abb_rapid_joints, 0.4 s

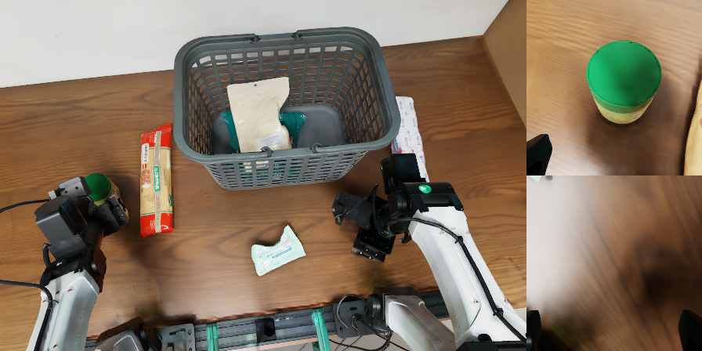R joints -6 65 42 -64 -11 -64, 167 -235 101, 6 17 -98, 86 -50 -3, 86. L joints 17 65 25 -2 0 -1, 301 345 108, 72 22 -66, 30 -96 0, 97. Camera 21 -1 830, 39 -5 -92, -13 -99 0
T_ROB_R: MoveAbsJ [-5.8,65.0,41.8,-64.4,-10.5,-63.9], vmax, fine, tool0;
T_ROB_R: g_MoveTo 85.6;
T_ROB_L: MoveAbsJ [16.6,64.8,25.1,-2.2,0.2,-0.9], vmax, fine, tool0;
T_ROB_L: g_MoveTo 97.2;

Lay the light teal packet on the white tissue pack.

T_ROB_R: MoveAbsJ [11.9,64.7,41.2,-62.0,-14.1,-66.0], vmax, fine, tool0;
T_ROB_R: g_MoveTo 85.3;
T_ROB_L: g_MoveTo 98.4;
